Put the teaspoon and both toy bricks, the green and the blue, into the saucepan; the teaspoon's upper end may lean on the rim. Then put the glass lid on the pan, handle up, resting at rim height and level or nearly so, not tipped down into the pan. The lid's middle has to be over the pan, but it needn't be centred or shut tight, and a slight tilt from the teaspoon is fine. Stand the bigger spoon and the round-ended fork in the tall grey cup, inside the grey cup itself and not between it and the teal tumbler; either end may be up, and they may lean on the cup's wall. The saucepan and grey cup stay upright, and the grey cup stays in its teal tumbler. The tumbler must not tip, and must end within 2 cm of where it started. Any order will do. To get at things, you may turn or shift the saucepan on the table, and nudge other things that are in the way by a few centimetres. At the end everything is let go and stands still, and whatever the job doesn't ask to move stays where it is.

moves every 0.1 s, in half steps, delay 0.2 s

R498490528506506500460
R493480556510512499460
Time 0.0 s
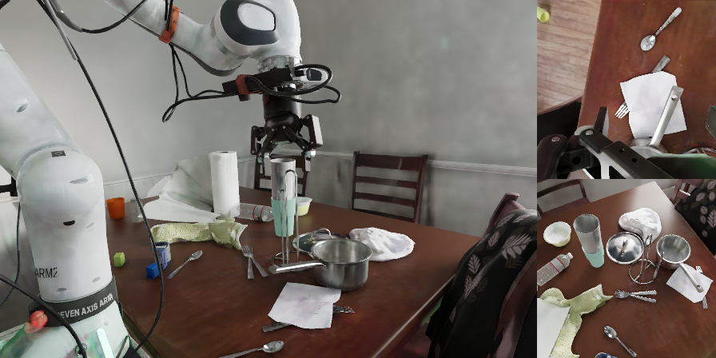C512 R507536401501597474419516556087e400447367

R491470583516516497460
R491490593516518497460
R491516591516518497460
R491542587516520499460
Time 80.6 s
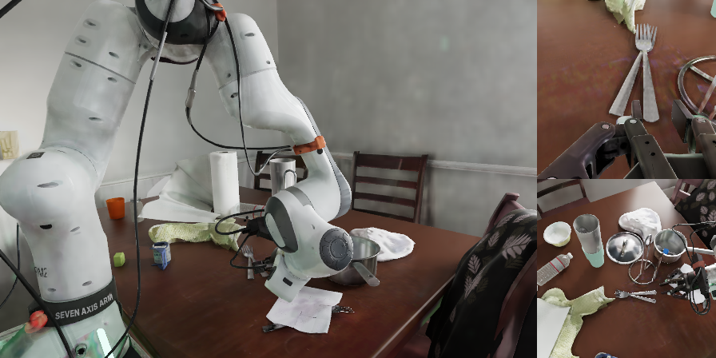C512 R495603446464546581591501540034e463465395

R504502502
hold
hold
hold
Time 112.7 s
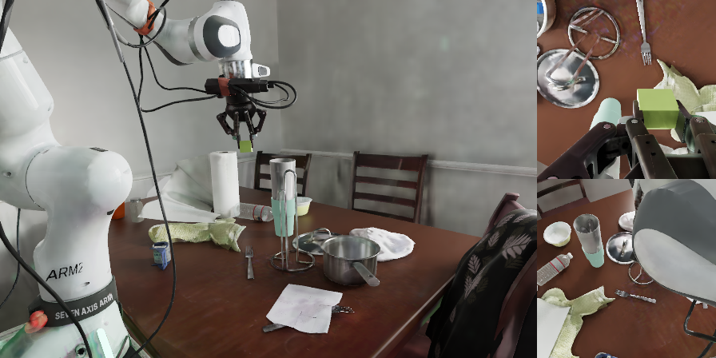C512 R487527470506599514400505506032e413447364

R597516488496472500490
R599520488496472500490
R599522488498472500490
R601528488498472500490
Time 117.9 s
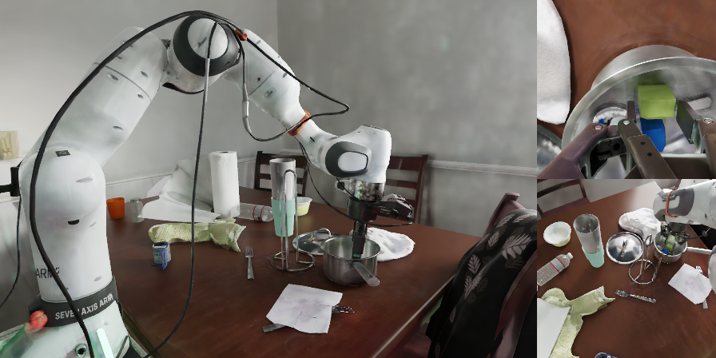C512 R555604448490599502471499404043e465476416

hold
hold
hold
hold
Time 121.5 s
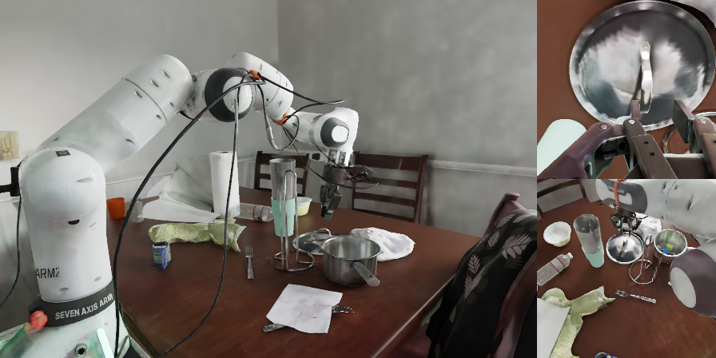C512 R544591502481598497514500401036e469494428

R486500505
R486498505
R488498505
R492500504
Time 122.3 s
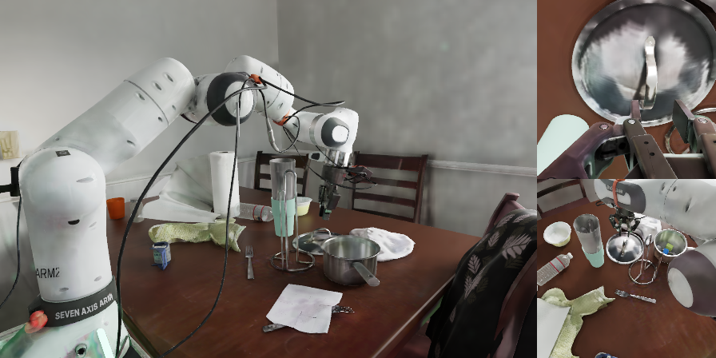C512 R542591502479598496514499401036e470496428

hold
R494526498
R488552497
R486568497
R484576497
R488562499
R490546501
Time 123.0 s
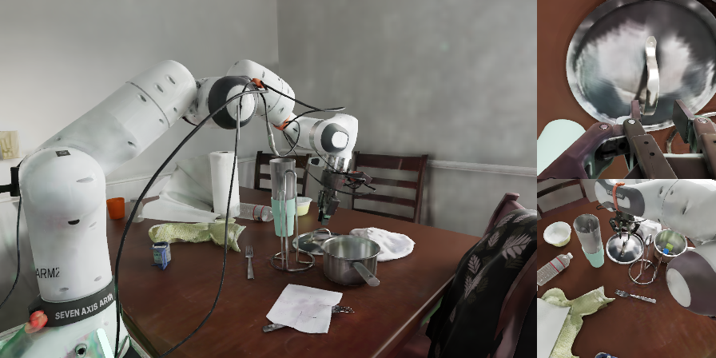C512 R540600502477597495514499401036e470498429

R494526500
R496514502504498496500
R496506502504498496500e501484488
R498504500e501482488
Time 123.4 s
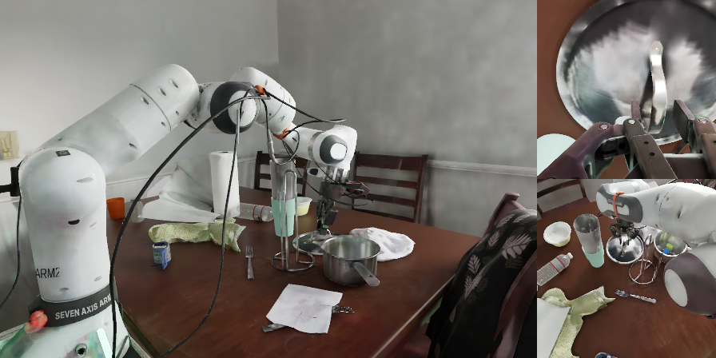C512 R539604502477597495514499401036e471499429

R498504498502498496464
R500504496502500496464
R500504496502500496466
R496502496502500496476
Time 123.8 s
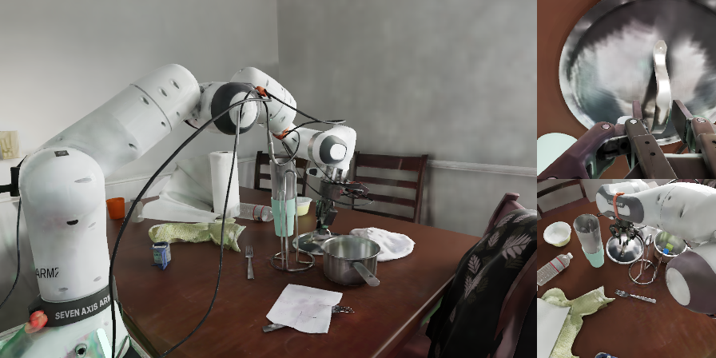C512 R540604502478597496515499401024e471499429

R494500494500500498485
R494498494500500498486
R494498494500500500486
R496498494498500500486
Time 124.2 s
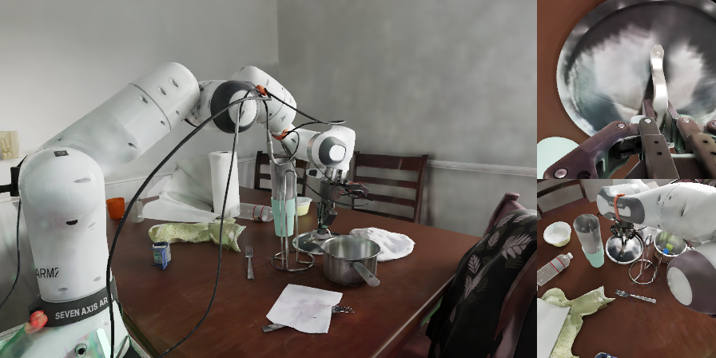C512 R540605502479598497515500401014e471498428

R498498496
hold
hold
hold
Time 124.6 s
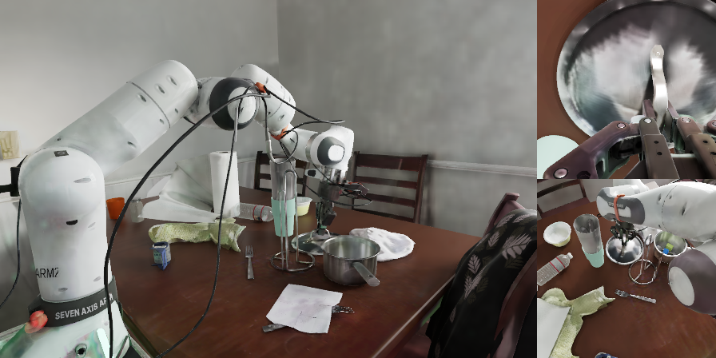C512 R539605502479598496515500401014e471497428

R502478500
R504458500
R508412502
R510368503
R510382503
R508414504
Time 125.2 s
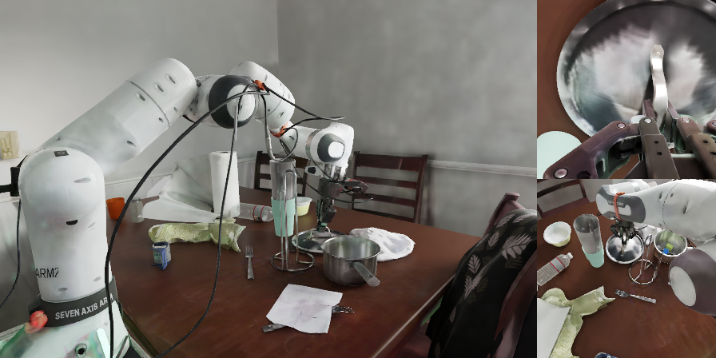C512 R539598502480598496515499401014e470494427

R506456504
R502488504
R502500504
R502500504
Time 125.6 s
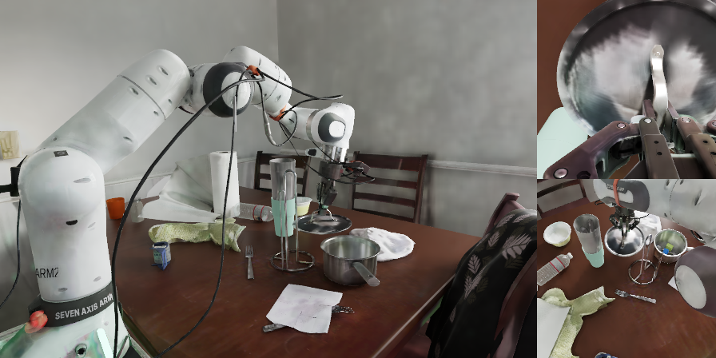C512 R540588502480598496515499401014e468490426

R504498506
R506496508
R506496508
R506498508
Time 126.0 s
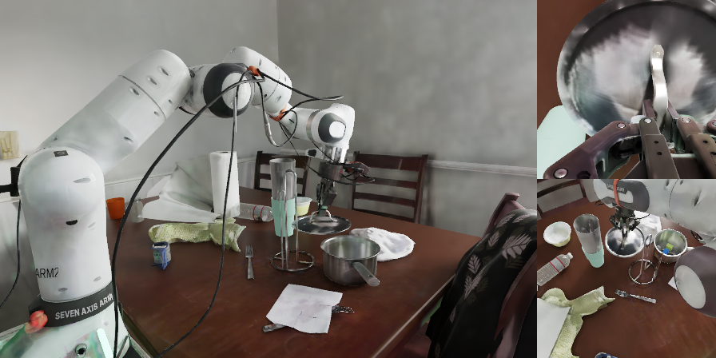C512 R540588501479598495515498401014e469491426

R502500506
R500502504
hold
hold
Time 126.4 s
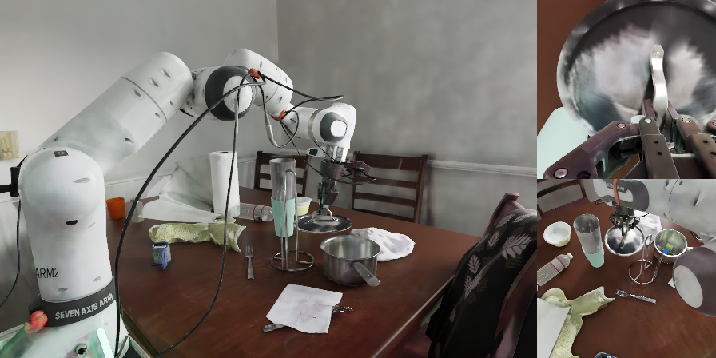C512 R541588502480598496515499401014e469492427

R496498502
R496498502
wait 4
R511460475500510502490
R521422453500520502490
R535394422500530502490
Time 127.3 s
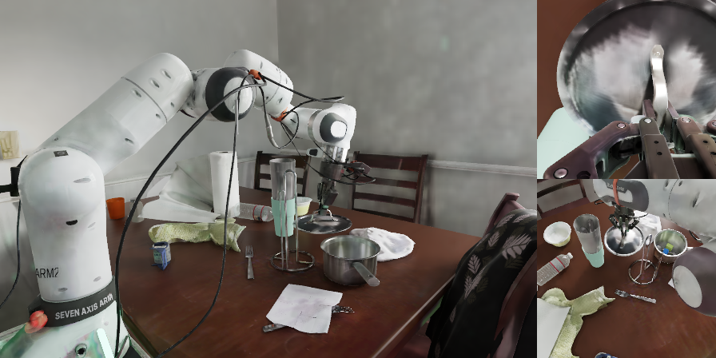C512 R541588502479598496514499401014e469491426

R542378399500536500490
R541382381498538500490
R532394372498536502490
R517428375496532502490
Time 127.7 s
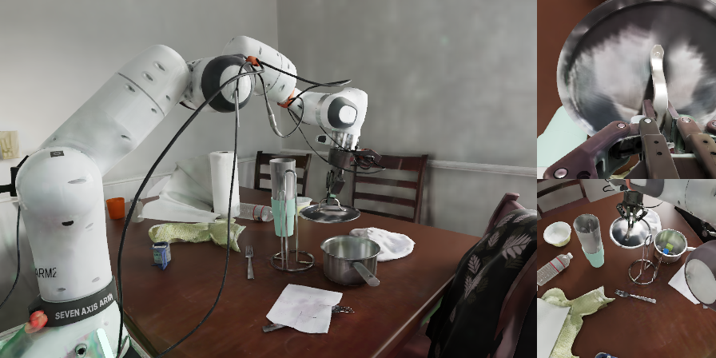C512 R548572492478598501499500400014e470486420

R507456381496526502490
R498478394496522500490
R488504399498520500490
R486522401498518498490
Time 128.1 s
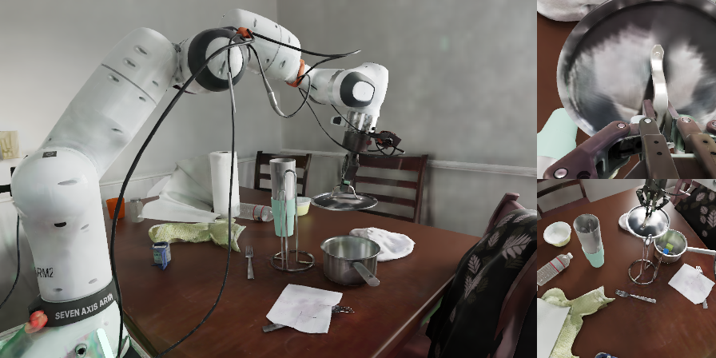C512 R554562476477597503486500401014e468478413

R486532407500516496490
R486544407500516496490
R485550409502514494490
R483552413502512494490
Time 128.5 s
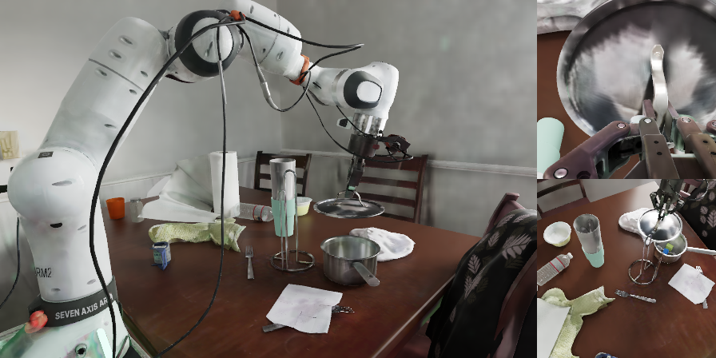C512 R554566462477597504477498403014e466472407

R482552425502510494490
R482552435502508494490
R483554453502504494490
R486558467502500494490
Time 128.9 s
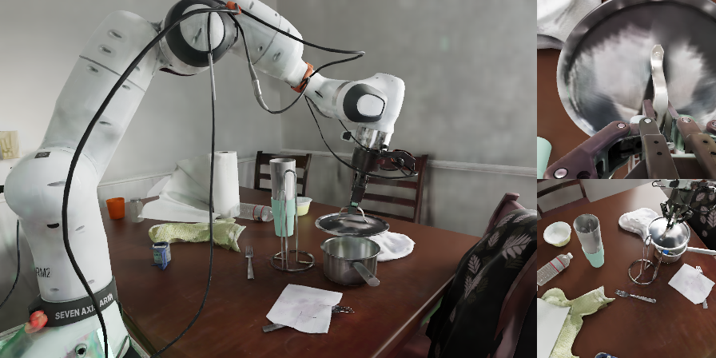C512 R553574453477597505471498404014e465470405

R489556477502498494490
R491552483502498494490
R497538486502498496490
R499528490
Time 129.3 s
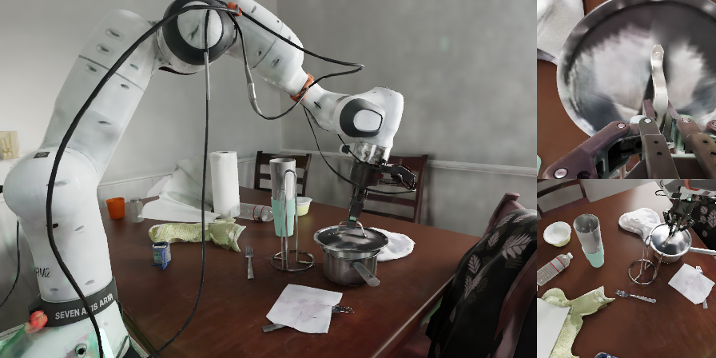C512 R551582450478597505470498405014e465470404

R503516490504498494490
R504510492504498494490
R503508490502498494518
R501506490502498496518
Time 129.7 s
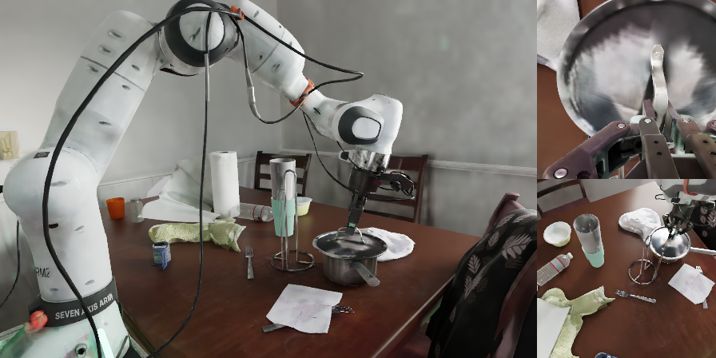C512 R551585450477597505470498405014e466470404

R501506490502498496518
R499506488502498496511
R497506488
R494502492
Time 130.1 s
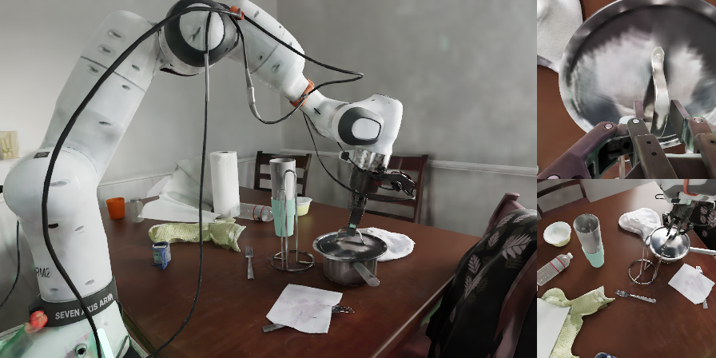C512 R552585450479598506470499404032e465470404

R494498496
R496496500
hold
hold
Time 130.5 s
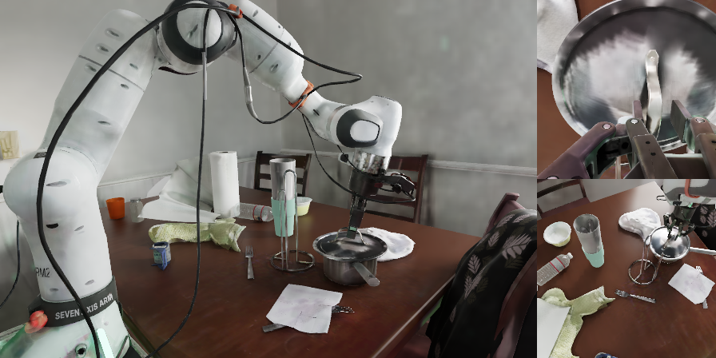C512 R551585449480598506471500404032e465469404

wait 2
R500478502
R502454502
R500408502
R498368500
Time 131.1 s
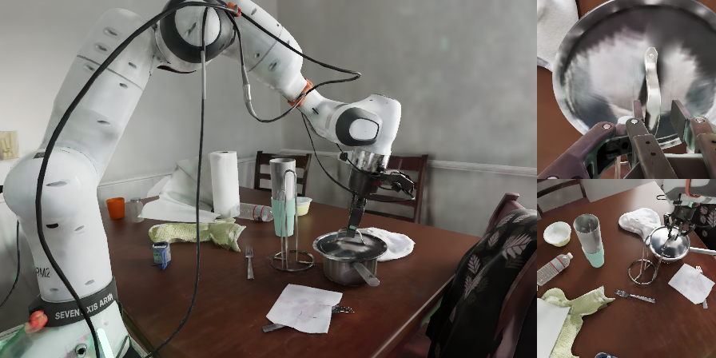C512 R551584449480598506471500404032e463468403

R498340498
R500328498
R500378496
R502432494494504504500
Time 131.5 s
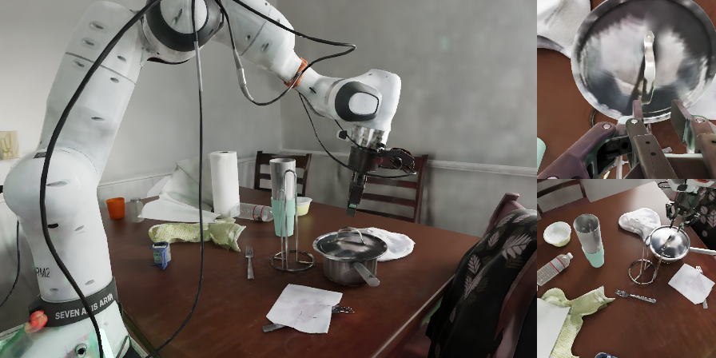C512 R551561450481598508473502404032e458463401

R502480494494504504500
R504504494494504506500
R504508494494504506500
R504508494494504506500
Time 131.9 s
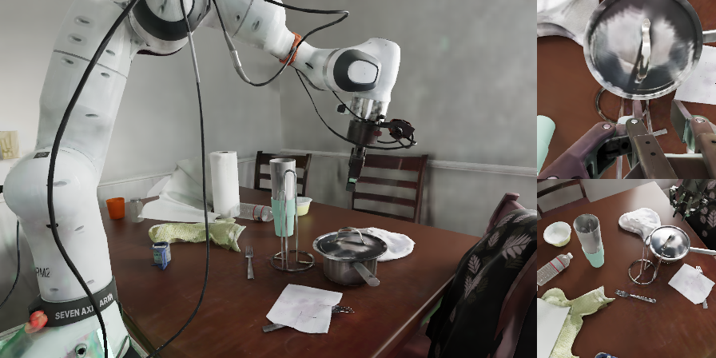C512 R551554450482598508473503404032e456461400

R508504496494504504500
R510500497
R510498499
R508496500
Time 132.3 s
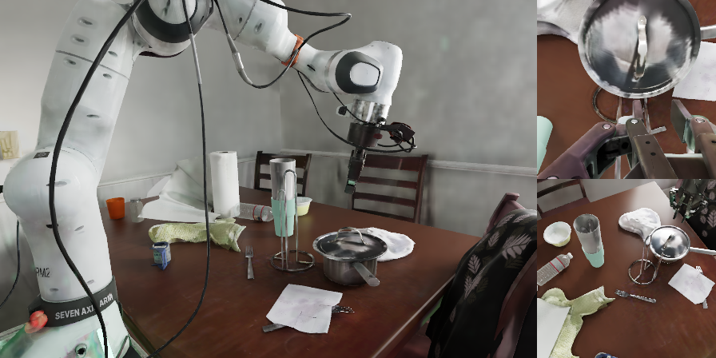C512 R550556449479598507471500404032e457462400

R504498500
hold
hold
hold
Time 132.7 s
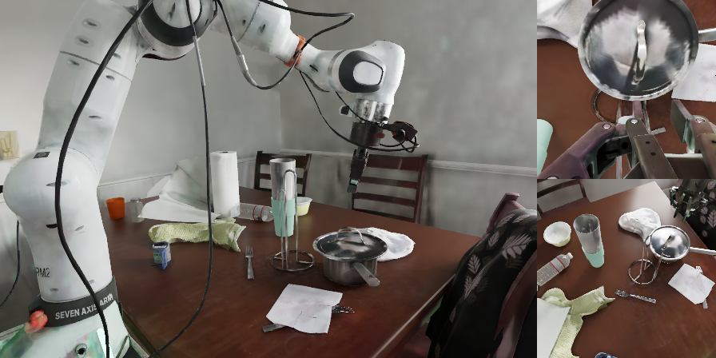C512 R552555449479598505471499404032e458463401

hold
hold
hold
hold
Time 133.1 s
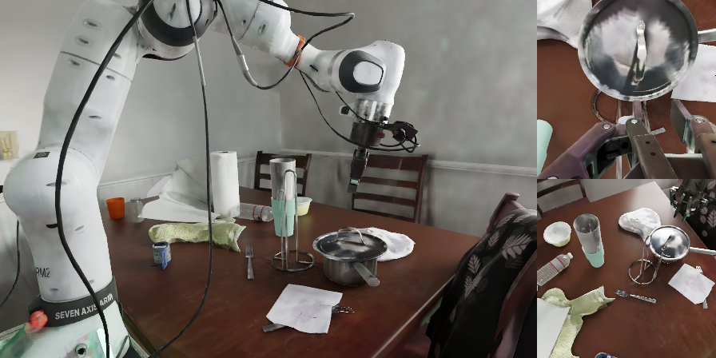C512 R552555449479598505471499404032e458463401

hold
hold
hold
hold
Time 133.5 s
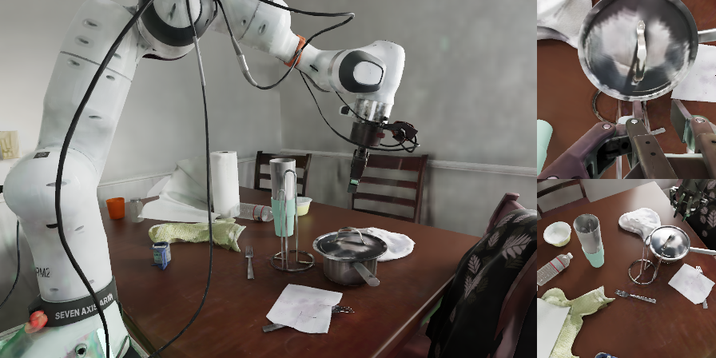C512 R552555449479598505471499404032e458463401

hold
hold
hold
hold
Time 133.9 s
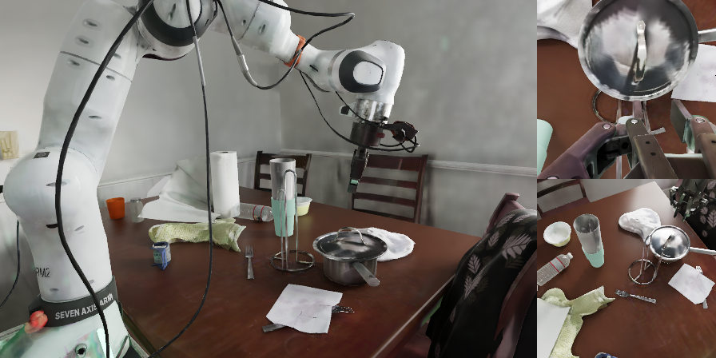C512 R551555449479598505471499404032e458463401

done
